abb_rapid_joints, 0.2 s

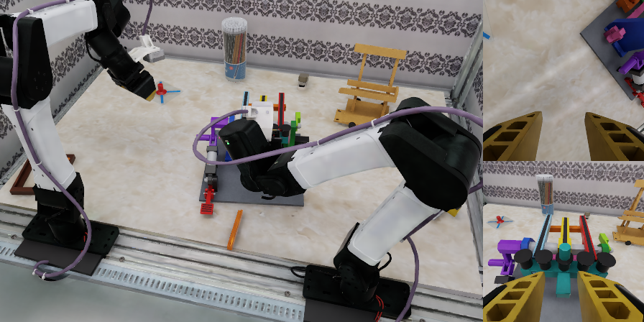R joints 70 75 30 14 57 24, 239 -61 165, 95 15 -28, 17 -98 3, 31. L joints 3 93 79 -65 22 31, 328 245 160, 17 -35 -92, -55 -81 21, 42. Camera -433 -181 755, 69 17 -70, 23 -97 -1
T_ROB_R: MoveAbsJ [69.7,74.7,30.5,13.6,57.0,23.7], vmax, fine, tool0;
T_ROB_R: g_MoveTo 30.9;
T_ROB_L: MoveAbsJ [2.6,92.6,79.1,-65.4,21.6,31.0], vmax, fine, tool0;
T_ROB_L: g_MoveTo 41.6;

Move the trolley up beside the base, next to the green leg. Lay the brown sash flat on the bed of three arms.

T_ROB_R: MoveAbsJ [70.8,70.6,34.0,4.0,57.8,24.9], vmax, fine, tool0;
T_ROB_R: g_MoveTo 31.5;
T_ROB_L: MoveAbsJ [7.1,89.1,74.7,-63.9,17.2,28.6], vmax, fine, tool0;
T_ROB_L: g_MoveTo 40.9;
